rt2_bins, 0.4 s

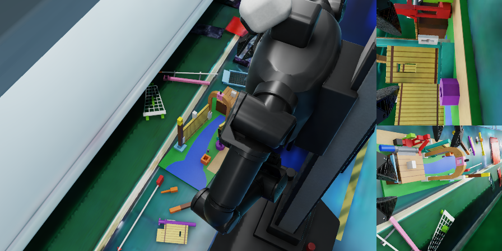R 234 -317 189, 26 78 -57, 95 -31 0, 22. L 167 -40 101, 85 -46 -25, 48 88 0, 76. Camera -68 731 1265, 26 -50 -83, -89 -46 0

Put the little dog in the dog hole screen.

0 128 128 128 128 128 128 194 114 136 132 128 128 128 44
